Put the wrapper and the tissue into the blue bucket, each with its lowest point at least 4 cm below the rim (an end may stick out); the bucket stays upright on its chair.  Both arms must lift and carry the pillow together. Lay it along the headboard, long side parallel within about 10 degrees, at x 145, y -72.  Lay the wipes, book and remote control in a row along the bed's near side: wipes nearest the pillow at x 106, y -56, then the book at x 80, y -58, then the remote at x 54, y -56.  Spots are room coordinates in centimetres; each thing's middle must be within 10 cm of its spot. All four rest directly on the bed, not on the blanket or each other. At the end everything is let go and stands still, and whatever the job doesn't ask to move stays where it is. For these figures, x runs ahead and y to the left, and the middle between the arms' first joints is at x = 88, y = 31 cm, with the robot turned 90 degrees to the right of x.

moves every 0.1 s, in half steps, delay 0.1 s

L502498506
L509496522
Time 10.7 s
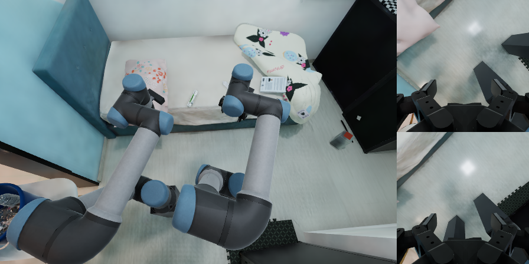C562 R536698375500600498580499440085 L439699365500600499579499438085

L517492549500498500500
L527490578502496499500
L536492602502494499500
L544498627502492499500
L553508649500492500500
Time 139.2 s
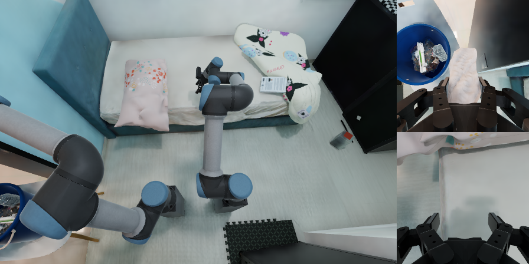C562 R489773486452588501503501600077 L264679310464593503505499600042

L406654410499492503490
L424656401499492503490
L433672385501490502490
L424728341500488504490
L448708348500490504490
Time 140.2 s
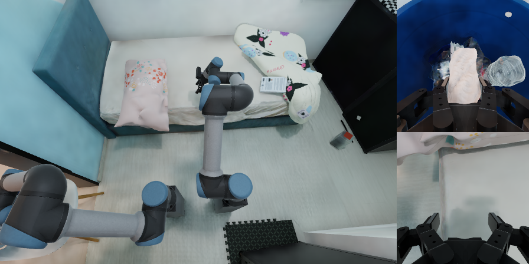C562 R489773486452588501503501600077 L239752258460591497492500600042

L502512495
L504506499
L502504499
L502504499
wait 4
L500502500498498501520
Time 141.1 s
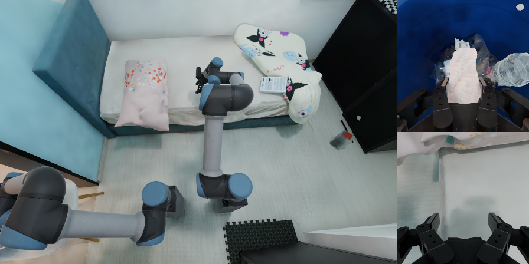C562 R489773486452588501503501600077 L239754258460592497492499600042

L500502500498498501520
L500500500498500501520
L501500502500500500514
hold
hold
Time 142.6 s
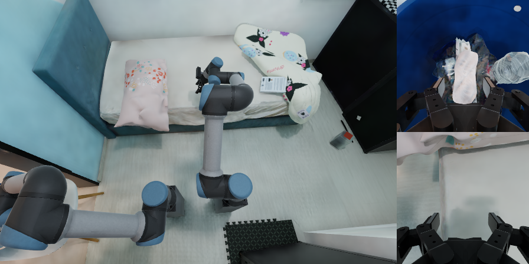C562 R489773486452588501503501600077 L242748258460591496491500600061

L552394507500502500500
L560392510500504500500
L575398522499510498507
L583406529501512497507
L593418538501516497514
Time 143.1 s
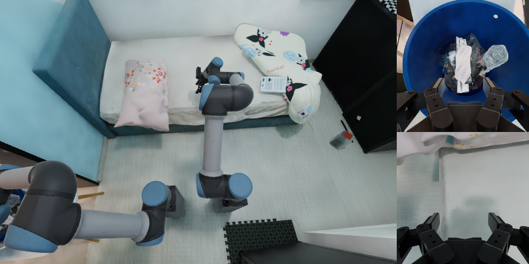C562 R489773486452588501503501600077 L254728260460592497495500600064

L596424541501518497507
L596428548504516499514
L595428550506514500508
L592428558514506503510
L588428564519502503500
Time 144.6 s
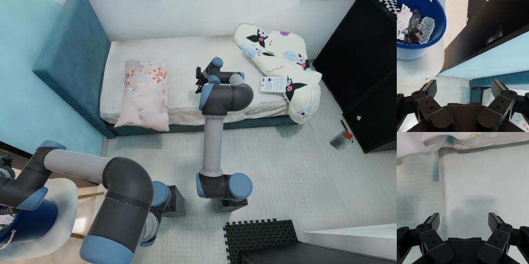C562 R489773486452588501503501600077 L305683303448576538486449585085

L538460547524488506500
L516482519510496503500
hold
hold
hold
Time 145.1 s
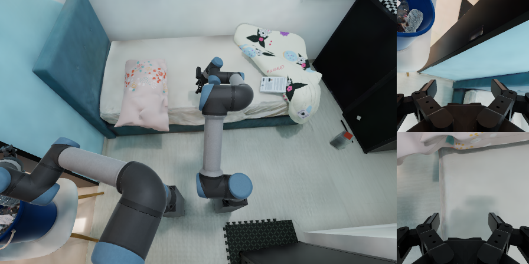C562 R489773486452588501503501600077 L311677311443570543482438577085

hold
R505490491494506502500
R510480481491512504500
R517466467488520507500
R520458460486526508500
R525450454482530509500
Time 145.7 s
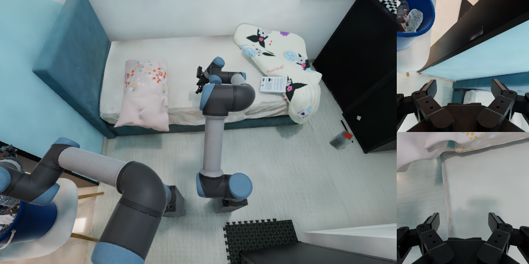C562 R491770482449586500510506599077 L311677311443570543482438577085

R526446451480534510500
R528446450480534510500
R529446448480534510500
R529444450480534510506
R529444448480534510506
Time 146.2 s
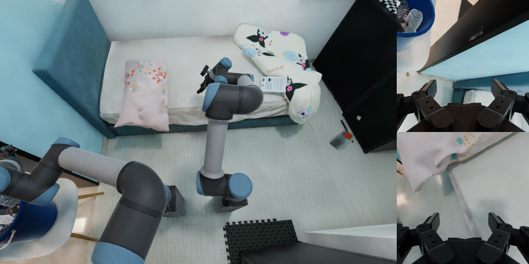C562 R496758470443582501534523591077 L311677311443570543482438577085

R527444448480534510507
R527446448480534510500
R527446448480534510500
R529446448480534510500
R519466467488522507500
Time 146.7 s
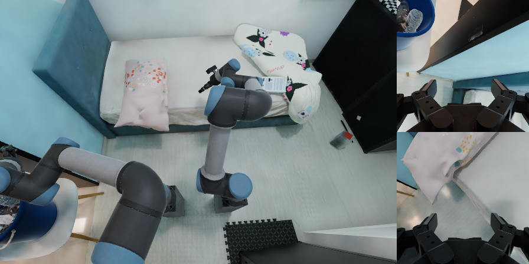C562 R501745459437578504553539575084 L311677311443570543482438577085

R511486485493510503500
hold
R504502500
R503504501
R503504501
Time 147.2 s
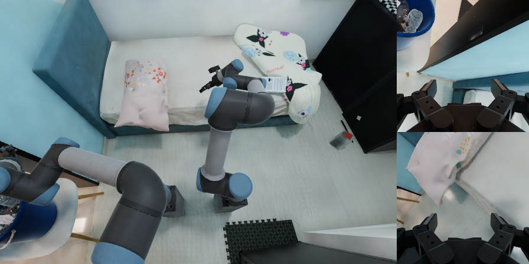C562 R503742456436577505557543569084 L311677311443570543482438577085

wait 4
R500502500
R496504500497504503500
R487510499491508506500
R477518496487512510500
R468524495481514512500
R461528494478516515500
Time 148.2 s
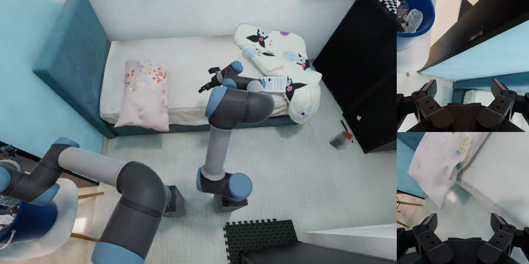C562 R500744455433574504559551562084 L311677311443570543482438577085

R454532492472520517500
R449536490467522520500
R442540489461524520500
R437542487457526521500
R433544484453528523500
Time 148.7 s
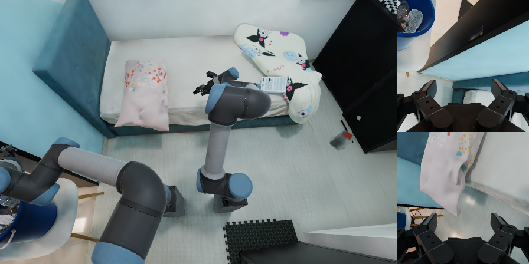C562 R490752454424565499559571538084 L311677311443570543482438577085

R432544482449530523500
R432548480443528525500
R431548478439528524500
R430550476435528526500
R430548476432530523500
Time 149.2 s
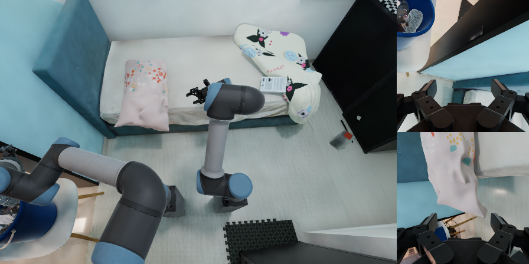C562 R476762450412547494548587490084 L311677311443570543482438577085

R431550474430528524500
R433550473427526523500
R435550472423524524500
R439548471421524523500
R442548469421522523500
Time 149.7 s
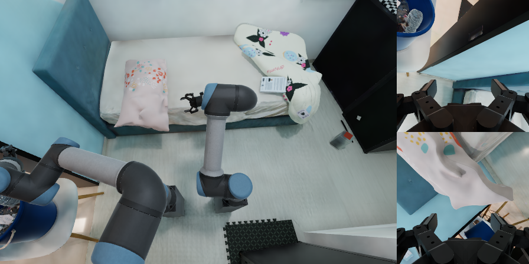C562 R462773445404526493524572435084 L311677311443570543482438577085

R446550468420520521500
R449550469420518521500
R453550469420516521500
R458548469423514522500
R460548471425512521500
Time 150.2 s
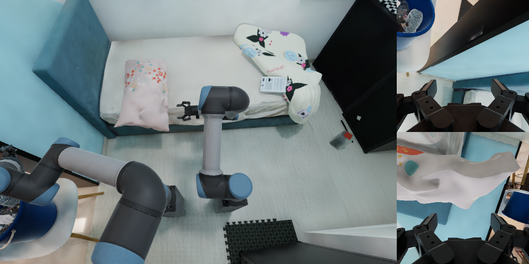C562 R451784439400506498503521402084 L311677311443570543482438577085

R466548473426512521500
R470546473428510520500
R474544474433508520500
R476542473435506520500
R479542474440506517500
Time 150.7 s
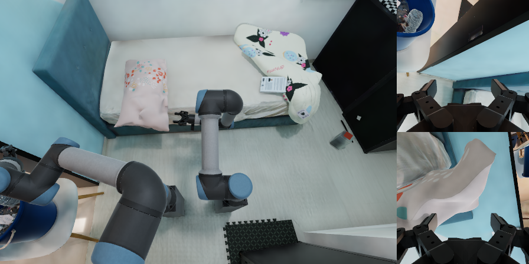C562 R445794433401492508496465406084 L311677311443570543482438577085

R481540475444504516500
R484538476450504516500
R487534479455502516500
R490530480460504514500
R491524482466502511500
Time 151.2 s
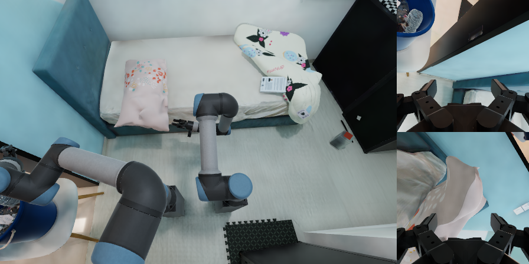C562 R442803429403483517500428430084 L311677311443570543482438577085

R492518486473502508500
R493514488481500507500
R496510491489500504500
R495506493
R496502495
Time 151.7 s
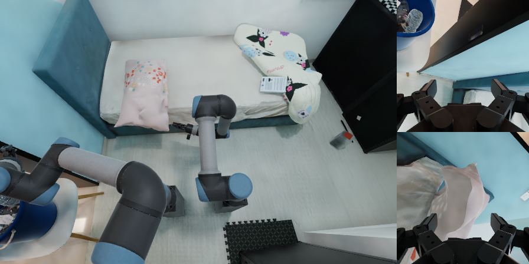C562 R441806427404481521503419441084 L311677311443570543482438577085

R497500497
R499500496
R497500497
hold
hold
hold
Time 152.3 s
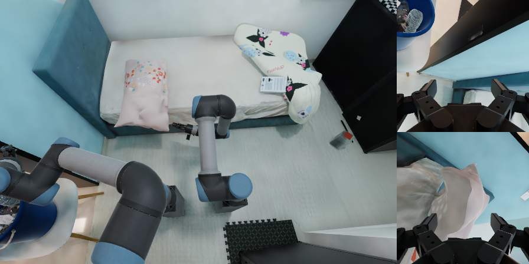C562 R441806427404481521503419441084 L311677311443570543482438577085

hold
L498502505
L487508516504500500500
L473516534506500500500
L460528557511502500500
L451540578513504499500
L445552595515504500500
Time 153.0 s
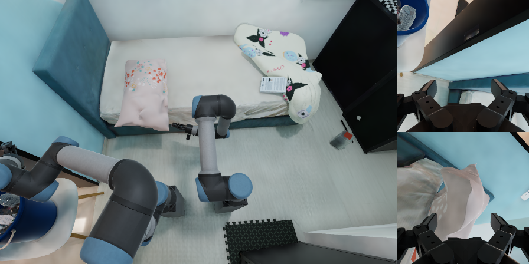C562 R441806427404481521503419441084 L306680317443567547483435574085

L442566609518504497500
L444578625520506496500
L449592637522508496500
L458602648525508497500
L471616654526508494500
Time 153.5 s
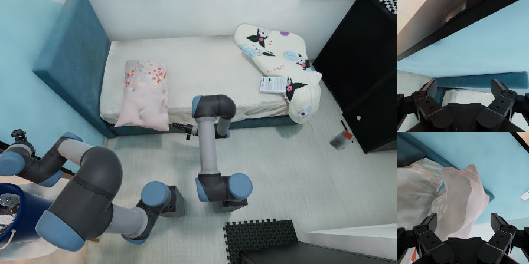C562 R441806427404481521503419441084 L293698346446559560485423562085

L487626658525510492500
L505638657525512492500
L522646653527512492500
L542652645528514489500
L560656635526514485500
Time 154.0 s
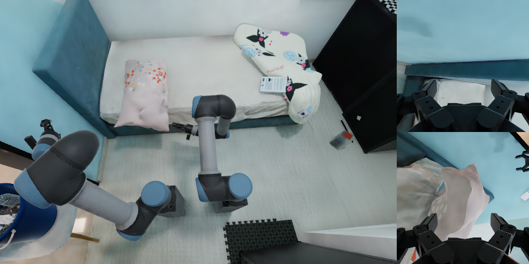C562 R441806427404481521503419441084 L293724377454549574485413548085

L579656622525516486500
L592654606523514487500
L604650588523516487500
L611644572520514486500
L613636556517516484500
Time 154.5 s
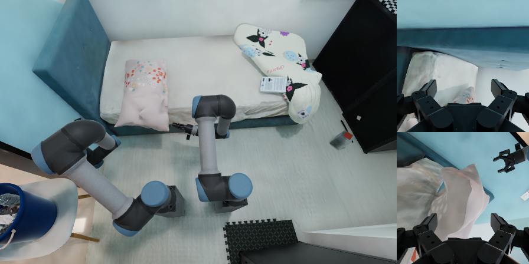C562 R441806427404481521503419441084 L312758402468537587480407532085

L613624541516514485500
L608610528514514486500
L603596515513512489500
L589580508511512489500
L576564502509510490500
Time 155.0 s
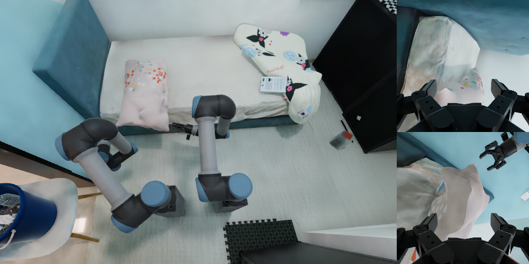C562 R441806427404481521503419441084 L337784409481528594473406522085

L556548501505508491500
L538532498502504495500
L519518499
L508508499
L504506500
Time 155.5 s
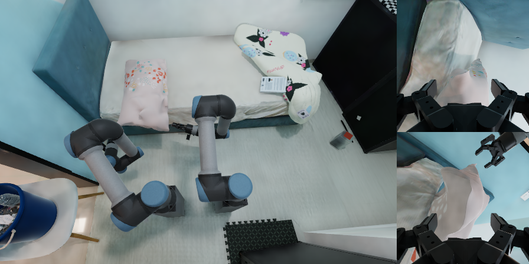C562 R441806427404481521503419441084 L344790409485526595471407521085

L504506500
L504506500
L504506500
L502504499
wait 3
R491496504 L500504511
R480494510 L501506523
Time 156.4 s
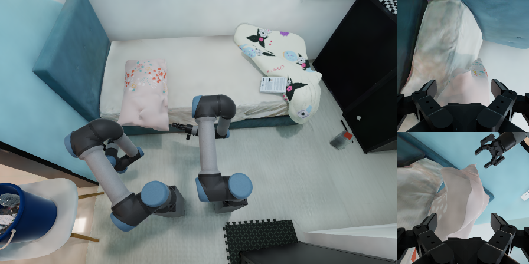C562 R441806427404481521503419441084 L345790409485526595470407521085

R471492514 L500508532
R472492516 L498506529
R475490512 L496506527
R476490510 L497506525
R477490507 L497508525
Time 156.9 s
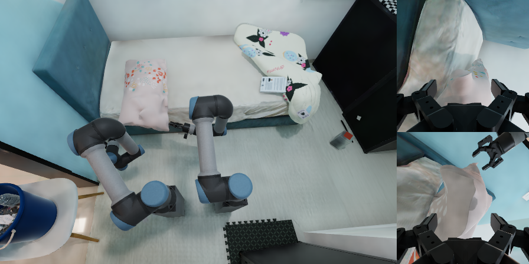C562 R435805429404481521503419441084 L344792415485526595470407521085

R480492508 L497506520
R481492507 L497506519
R483492507 L496504517
R485490506 L498506516
R488492507 L497504514
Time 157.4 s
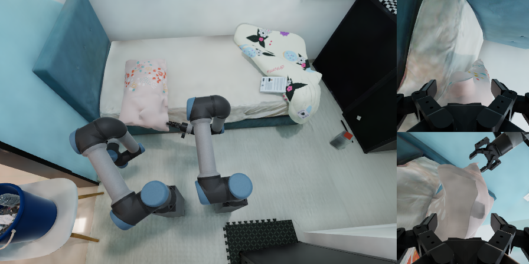C562 R430805430404481521503419441084 L344793420485526595470407521085

R488492507 L499504513
R488492507 L498504512
R489492504 L498504512
R491494504 L497504510
R491494506 L497502510
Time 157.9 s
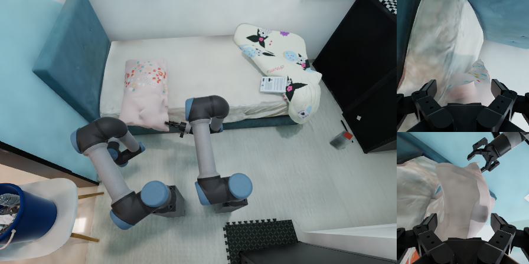C562 R428804430404481521503419441084 L343794422485526595470407521085

R491494506 L499502509
R493494505 L499502509
R494494502 L500502506
R495494504 L499502507
R493494505 L499502507
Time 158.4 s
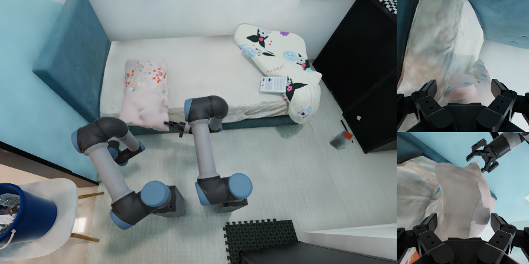C562 R427804431404481521503419441084 L343794424485526595470407521085

R493492505 L499504507
R493492505 L500504504
R495494504 L500502504
R495494504 L499502507
R495494504 L499502507
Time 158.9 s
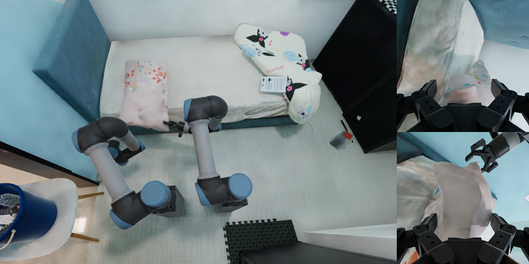C562 R425804431404481521503419441084 L343794425485526595470407521085

R493494505 L499502507
R493494505 L500502506
R495496504500500500460 L500500504500500500460
R499496503500500500460 L499500503500500500460
R499496503502500499460 L498500501500500500460
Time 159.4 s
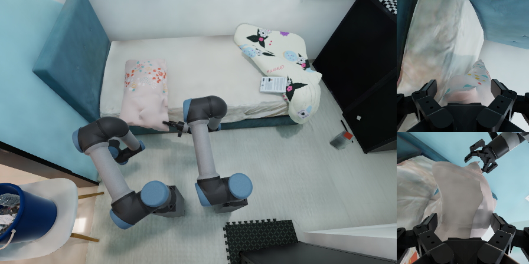C562 R424803431404481521503419441076 L343795426485526595470407521077

R501496502502500499460 L499500503500500500460
R499494503502500499460 L501500502500500500460
R499494503500500500460 L501498502500500500460
R499494503500500500460 L501498502500500500460
R501494502 L503498501
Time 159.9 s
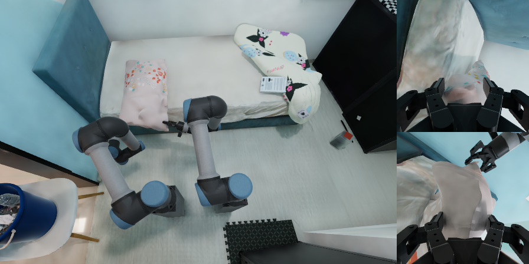C562 R424803431404482521503419442061 L342795426485526595470407521060

R501494502
R501494502
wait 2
L503498501
L503498501
L503498501
L503498501
L503498501
L503498501
L503498501
R500484500 L500484500
R500470500 L499470498
R496450501 L496450501
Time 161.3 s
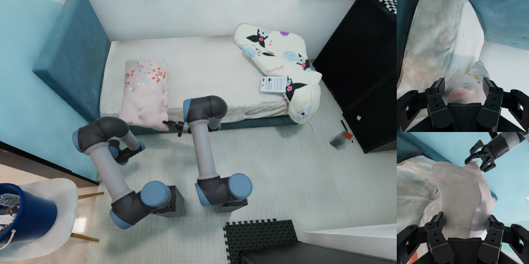C562 R424802431404482521503419442061 L342794425485526595470407521059

R493440503 L493438503
R493456503 L493454505
R496480501 L496476501
L499492503
L501494502
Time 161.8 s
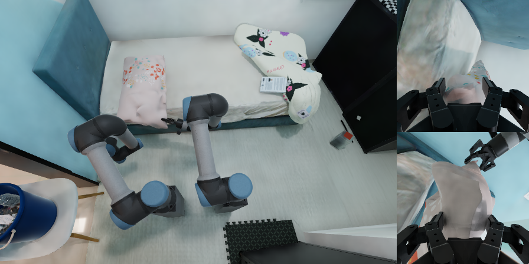C562 R424794432404482521503419442060 L341787426485527595470407521057

L501494502
L501492502
L501492502
L501494502
R470478510 L470472512
R439458520 L441452524
R417440529 L418434533
R417440529 L421434534
R417438529 L420434532
R417438529 L420434532503502501490
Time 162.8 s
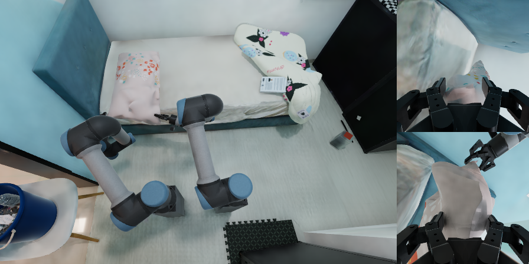C562 R410785437404482521502419442060 L328778431485527595470407522056

R417438529 L420432532
R417438529 L421432534
R435464521 L439456526
R456488513 L458482519
R469510508 L472502511
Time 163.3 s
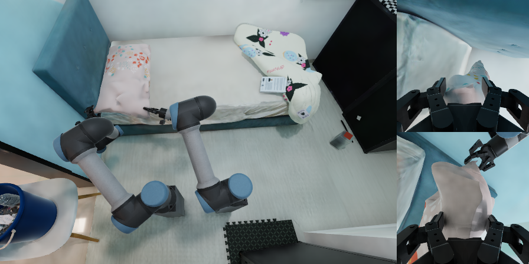C562 R393775443404482521502419442060 L310767437485526595470407521056

R469514508503502501490 L472508511
R473514507 L478508509
R474516506 L478510511
R473516507 L478510511
R471520507 L475512512
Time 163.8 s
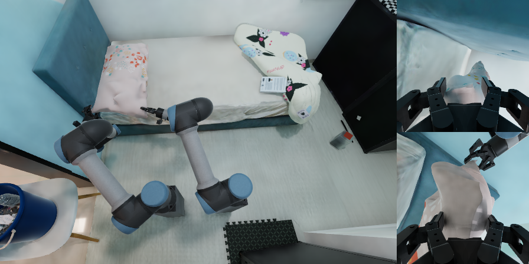C562 R388777445404481522502419441060 L305769439485526595470407521055

R471520507 L476512510500504500490
R474518506 L480512508
R476522505 L483516507
R480528504 L486522508
R480534504 L486526508
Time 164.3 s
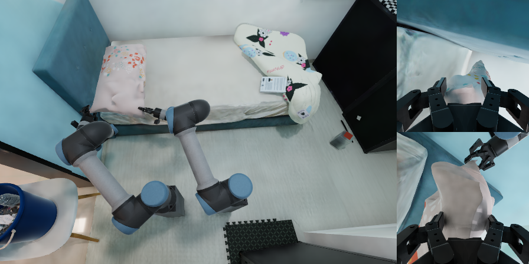C562 R383780447404481522502419441060 L300773441486526596470407521054

R482534503 L486526508
R480532504 L488526507
R482532503 L488526507
R481532501 L488526507
R481534501 L486526508
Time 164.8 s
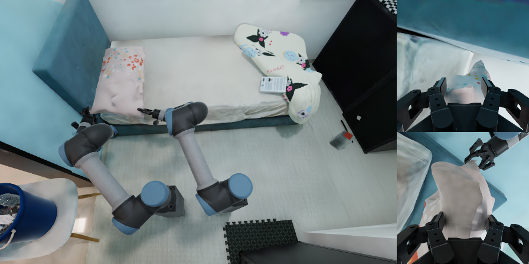C562 R379786448404481522502419441060 L296779443486526596470407521054

R479534502 L486526508
R479532502 L486526508
R481530501 L488524507
R483528500 L490522506
R485526500 L491520504
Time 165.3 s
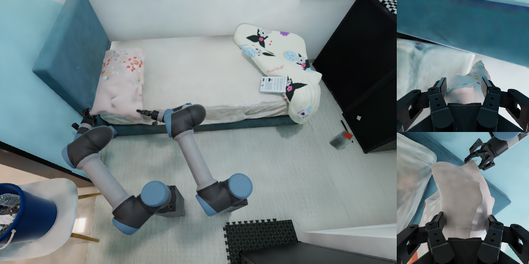C562 R375792450404481522502419441059 L292785444486526596470407521054

R485524500 L493518505
R487522499 L493516505
R487520499 L495514504
R490516497 L497510503
R492516497 L501508502
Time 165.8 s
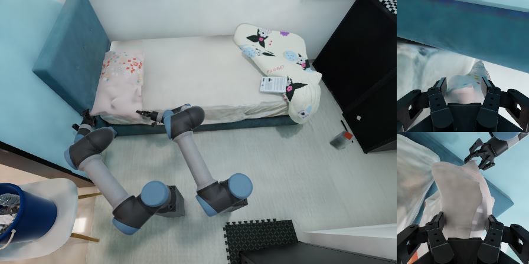C562 R373796451404481522502419441059 L290789445486526596470407521054

R496516495 L503510503
R496518495 L503512501
R496518495 L503510503
R497516497 L503508503
R497514497 L503506503
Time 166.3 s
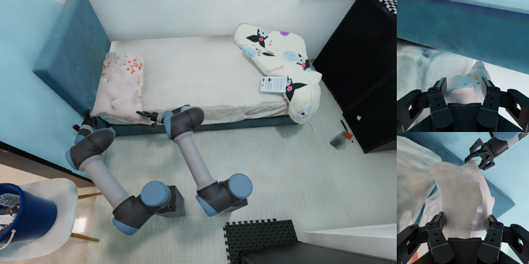C562 R373799451404481522502419441059 L290792445486526595470407521053

R496512495 L505506502
R496512495 L505506502
R496512495 L505506502
R496512495 L505504502
R496510495 L505504502
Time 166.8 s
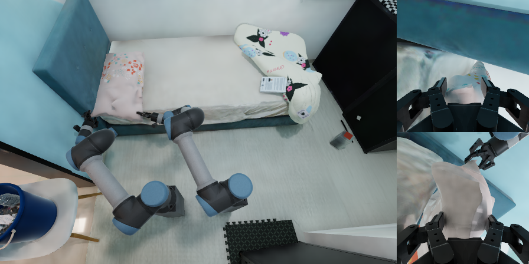C562 R373801451404481522502419441059 L290793445486526595470407521053

R496510495 L505502502
R496510495 L503502503
R496510495 L505502502
R496510495 L505504502
R496510495 L505504502
